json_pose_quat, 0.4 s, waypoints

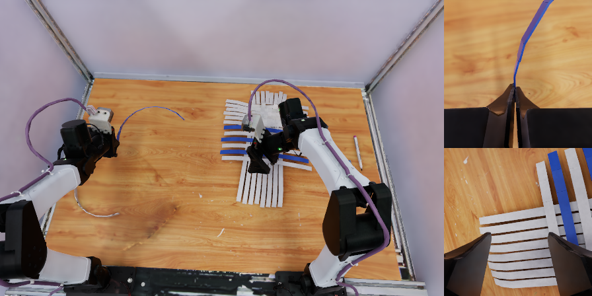R 350 -140 99, 2 71 -71, 91 -31 -28, 69. L 421 322 66, 77 -11 -63, -15 -99 -1, 1. Camera 49 -48 855, 41 1 -91, 2 -100 0
{"right": {"position": [0.350, -0.140, 0.099], "rotation": [0.316, -0.781, -0.495, -0.215], "gripper": 0.069}, "left": {"position": [0.421, 0.322, 0.066], "rotation": [0.027, 0.900, -0.070, 0.430], "gripper": 0.001}}

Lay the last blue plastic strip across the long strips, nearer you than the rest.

{"right": {"position": [0.352, -0.076, 0.114], "rotation": [0.398, -0.758, -0.428, -0.290], "gripper": 0.070}, "left": {"position": [0.429, 0.264, 0.085], "rotation": [0.044, 0.781, -0.206, 0.588], "gripper": 0.000}}
